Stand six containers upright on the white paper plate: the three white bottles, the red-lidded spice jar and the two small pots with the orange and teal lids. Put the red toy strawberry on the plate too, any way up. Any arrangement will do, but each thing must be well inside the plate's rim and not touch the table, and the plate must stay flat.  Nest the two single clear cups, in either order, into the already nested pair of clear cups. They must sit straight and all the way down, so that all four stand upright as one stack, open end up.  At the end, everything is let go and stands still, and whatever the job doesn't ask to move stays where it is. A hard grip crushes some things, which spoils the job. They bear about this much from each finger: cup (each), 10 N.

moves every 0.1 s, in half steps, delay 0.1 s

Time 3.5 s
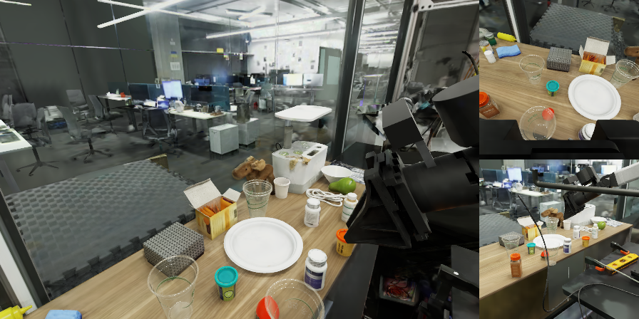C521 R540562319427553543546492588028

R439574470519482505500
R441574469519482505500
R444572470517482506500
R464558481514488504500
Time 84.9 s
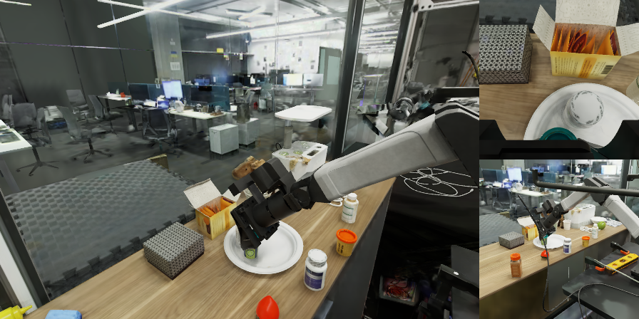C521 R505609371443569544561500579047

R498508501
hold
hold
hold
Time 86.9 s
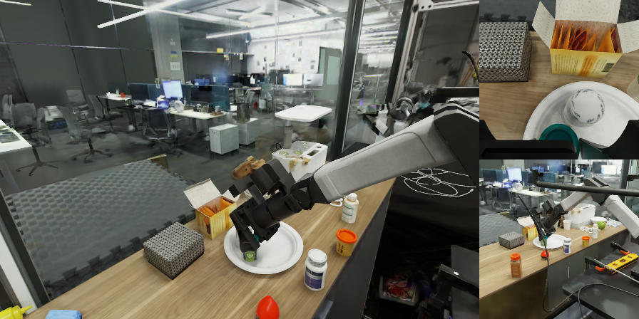C521 R506608371443570543561500579057

R538360495502506503500
R558378497501508502500
R583412504499514498500
R608448508497518495500
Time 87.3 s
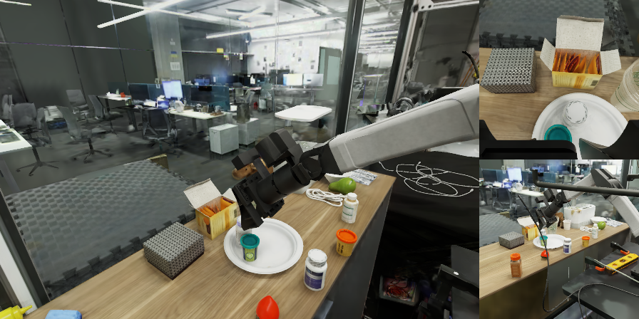C521 R508590371441567546561500579057

R619476511494522494500
R618484514494522494500
R607474518499522498500
R598458519504520503500
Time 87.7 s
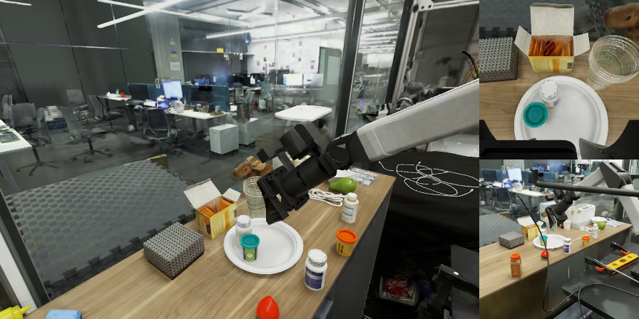C521 R524590372449571548568499573057

R592448524507520508500
R588446531508522509500
R586450539509522509500
R587458541509522509500
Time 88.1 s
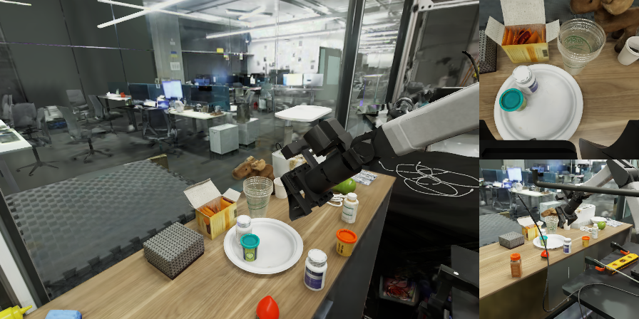C521 R539589375454572552575499566057

R587464541508522507500
R585468542507520505500
R583468545507520505500
R583468545508520507500
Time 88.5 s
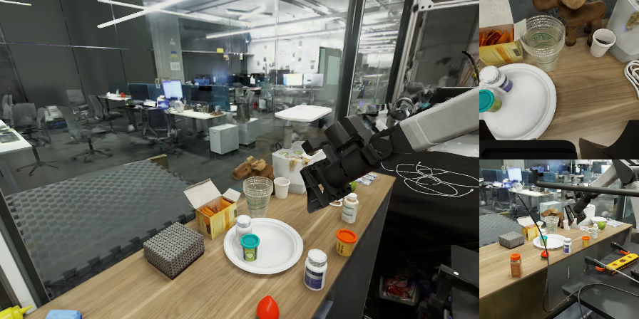C521 R552589382460571557582499558057

R581468546507520505500
R580470545507518505500
R578470548507518505500
R574474550507518505500
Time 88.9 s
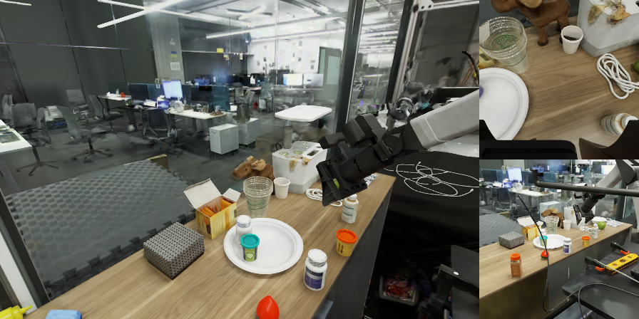C521 R565590390467571562588499548057

R573478553507518505500
R569482553506516503500
R546484541506510503500
R537488541506508503500
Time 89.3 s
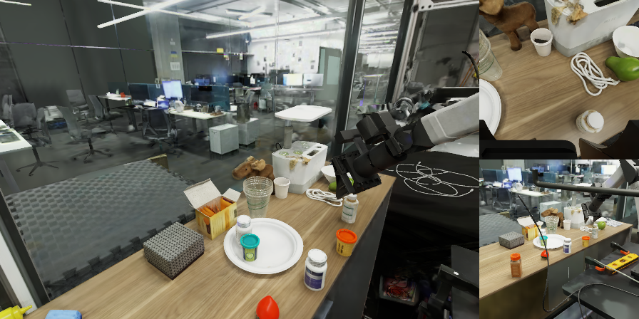C521 R577589396473570566592499538057

R530492541505506502500
R530496541504506503500
R529494536504506503500
R527492531504506503500
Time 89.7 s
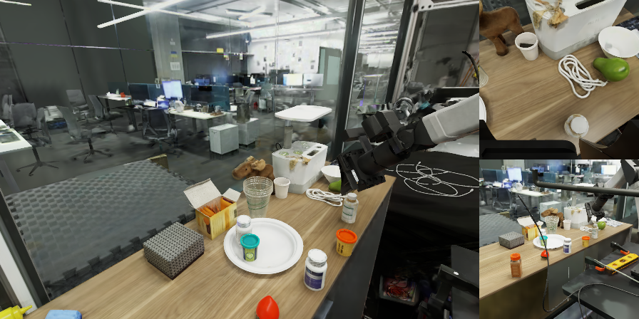C521 R582589401476569568594499533057

R520490528
R515490526
R515492526504502503500
R515494523
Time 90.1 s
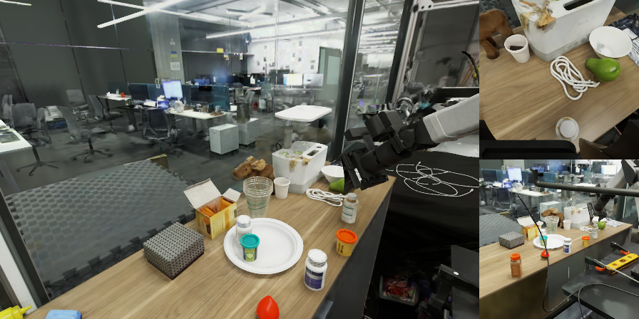C521 R585590404478569569595499531057

R515494523503502501500
R515492523
R509490520
R508490514
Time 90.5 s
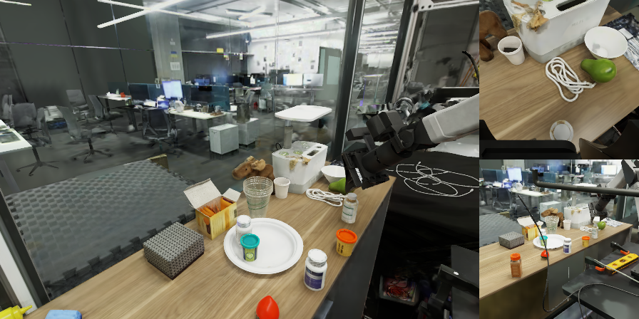C521 R587590406480569570596499529057

R505492509
R504494507
R504494507
R505494509
R504494507
R501496506
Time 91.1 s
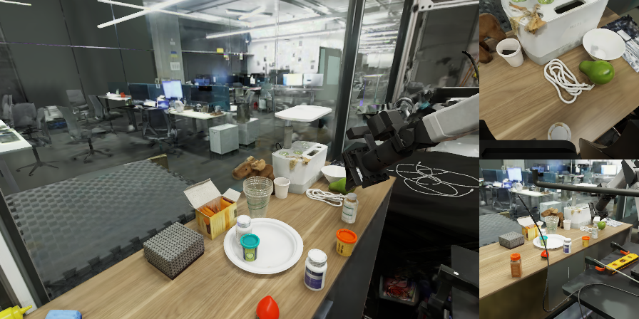C521 R588589407480568570596499529057

hold
hold
R498502497
hold
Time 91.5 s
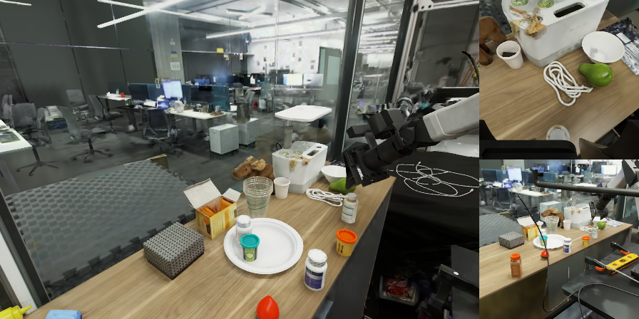C521 R588589408479568570596499529057

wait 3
R498510501
R497520504
R498532508500502500500
R497534511
R497526515
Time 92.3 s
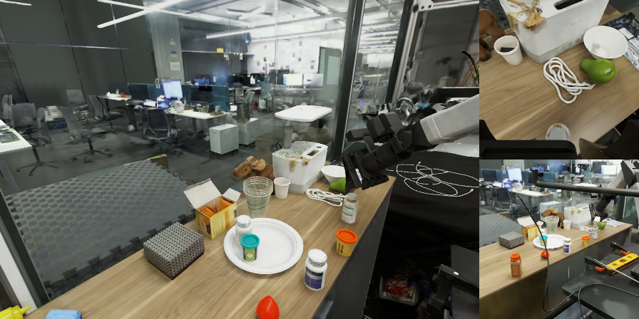C521 R588593408479570569596499529057

R495516516506502503500
R495506516508502502500
R495506516508502502500
R496508514506502503500
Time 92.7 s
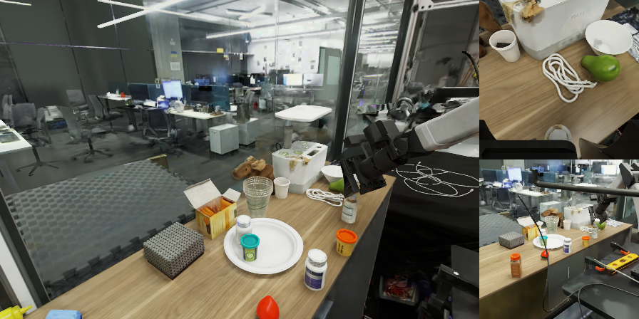C521 R588596409479570569596499529057

R498514513
R497514511
R499508510
R498502508
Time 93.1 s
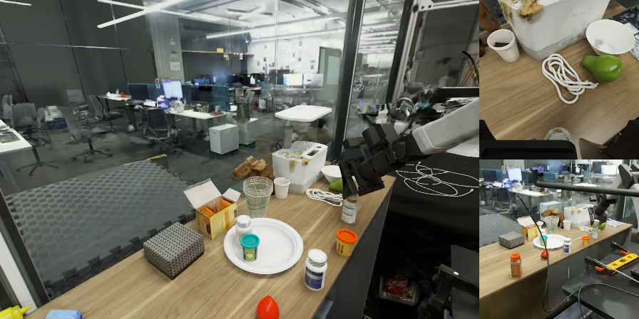C521 R588599409479569569596499529057

R498496508
R498496508
R498496508
R498496508
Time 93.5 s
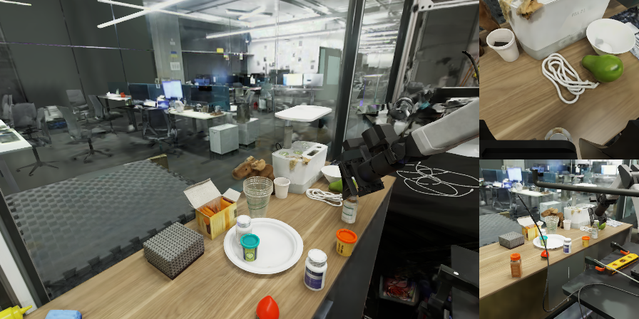C521 R588599410479569569596499529057

R498498505
hold
hold
R501506497
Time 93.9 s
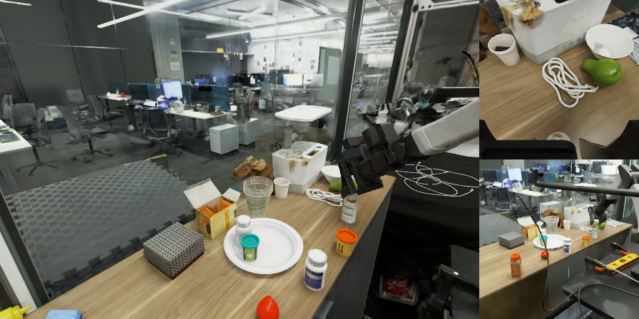C521 R587598411479567571596499529057

R503506496
R502508495
R502506495
R503506496497500499460
R503506496497500499460
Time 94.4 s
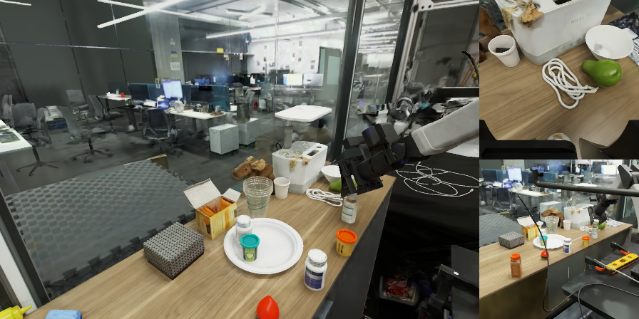C521 R587598411478567571596500529050

R503506496499500498460
R503504496499500498476
R503504496499500498478
R503504496499500498478
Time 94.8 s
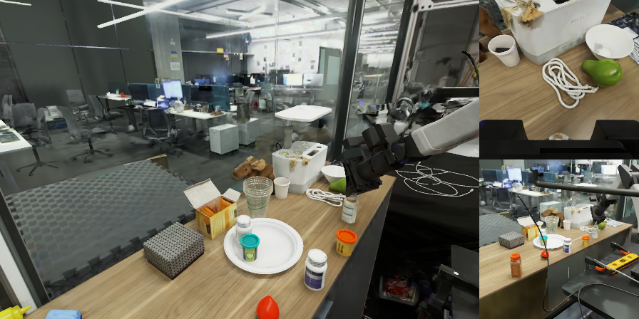C521 R587598411478567571596500529023

R503504496499500498478
R501484490
R499464482
R485444469499496498490
R470426455499492498490
R454414446500488500490
R432404444505484502490
R415406447508480502490
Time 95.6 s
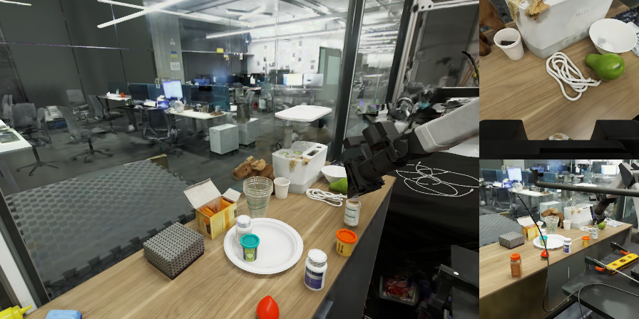C521 R585596406477570568595500531023

R412414449508480502490
R415426451506482503490
R421436453505484502490
R422438459505484502490
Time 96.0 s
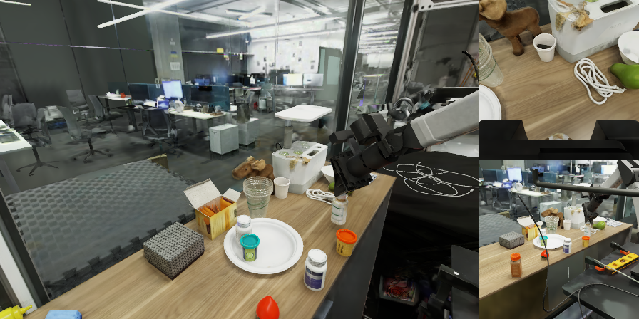C521 R571590399470569566591500542023

R419436465506486503490
R415430475507486505490
R410426486510486506490
R402424497511486508490
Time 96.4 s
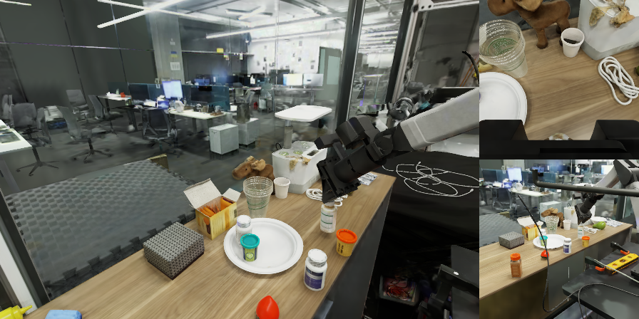C521 R560590392464571561586500550023

R401436503510486506490
R403456499506486503490
R408476492500488500490
R412484490499488498490
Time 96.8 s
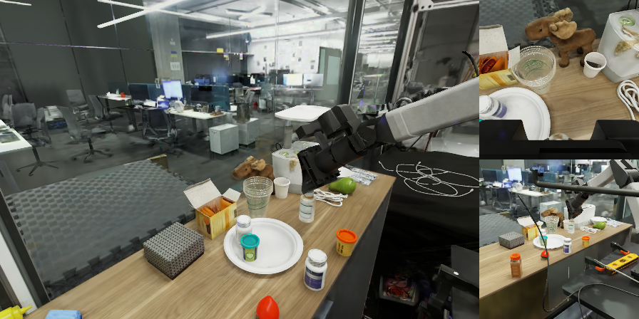C521 R545584393457566561582500558023

R411480493499488498490
R410474495500488500490
R411470497503488501490
R435468495503490501490
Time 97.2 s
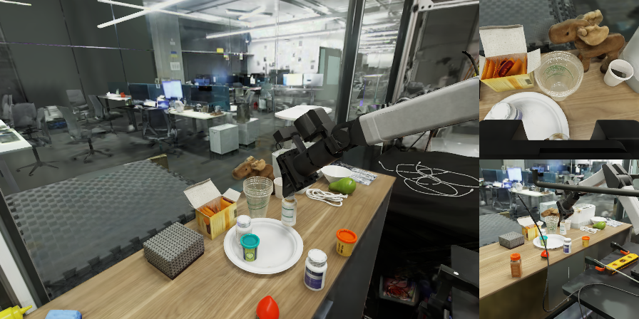C521 R531585392453567557577500563023

R443472493503492501490
R450474493500492500490
R448474497500492500490
R453474494500492500490
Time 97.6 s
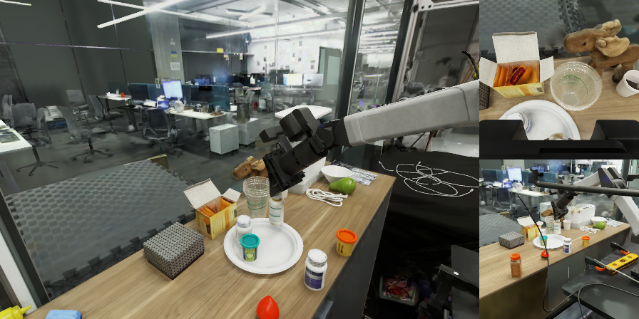C521 R523585393451567556575500566023

R457474489502492499490
R464474488502492499490
R465474490503492501490
R467474491503494501490
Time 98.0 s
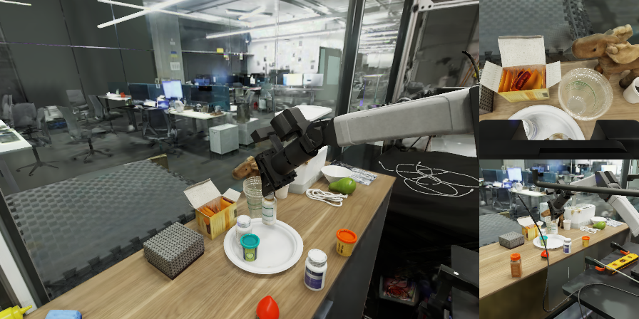C521 R518585393450568554574500568023

R468472493503494501490
R467472491503492501490
R467470491503492501490
R475472489503494501490
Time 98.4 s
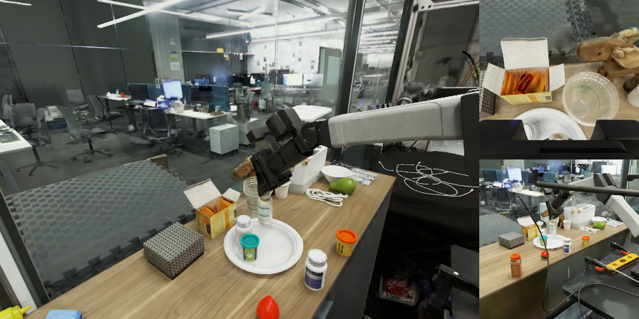C521 R516585394450568554573500568023

R480472488503494501490
R484474488503494501490
R484472488503494501490
R483470491504494503490
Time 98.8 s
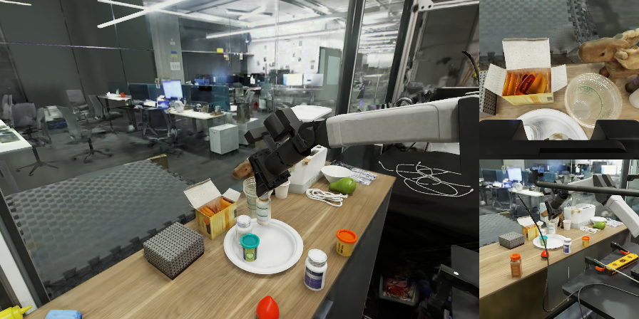C521 R515585394450568553573500569023

R483472491504494503490
R483472491504494503490
R487478493
R493484495
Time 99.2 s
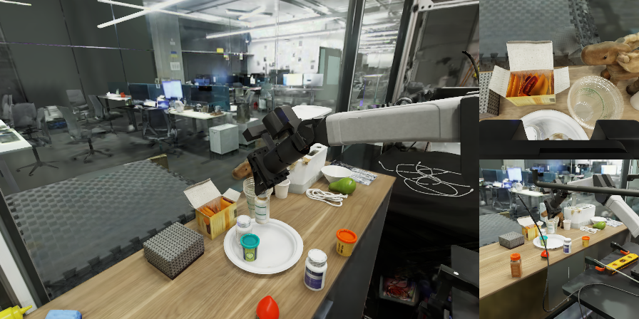C521 R513583393448567553572500570023

R499492498
R503496501
R503494501
R502494503
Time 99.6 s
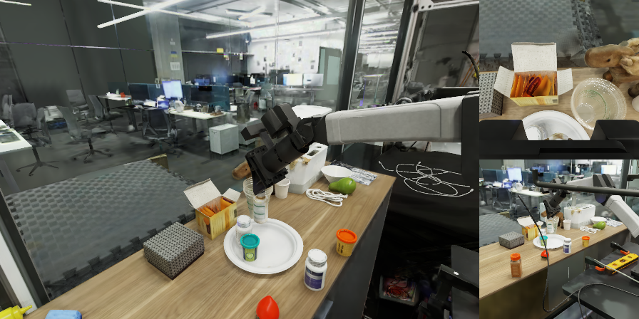C521 R513583392448567552571500571023

R502494503
R502494503
R502494503
R501494502
R501494502
R499494503
R499494503
R497504504
R495516507
R490534510
R485548515
R484552516
R485560518
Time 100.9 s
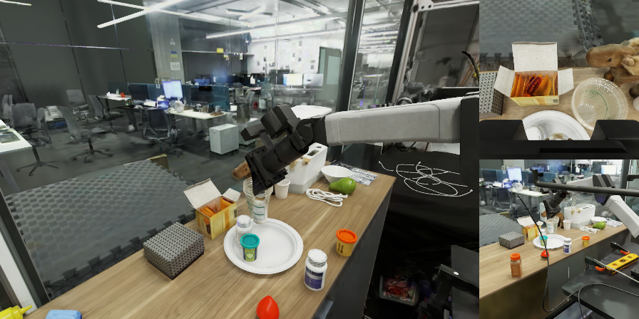C521 R512584392448567552570500571023

R485558515
R485550515
R484542516
R485536515505502504490
